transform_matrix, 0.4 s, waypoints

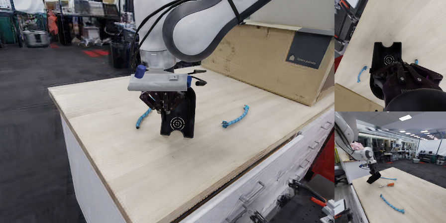R 522 228 90, 2 -21 -98, 69 71 -13, 4. Camera 103 558 390, 69 -56 -47, -59 -80 9
matrix: -0.719 0.695 0.025 0.522 0.676 0.706 -0.211 0.228 -0.164 -0.135 -0.977 0.090; gripper: 0.004

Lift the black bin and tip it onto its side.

matrix: -0.585 0.754 0.300 0.504 0.610 0.652 -0.450 0.228 -0.535 -0.080 -0.841 0.092; gripper: 0.000
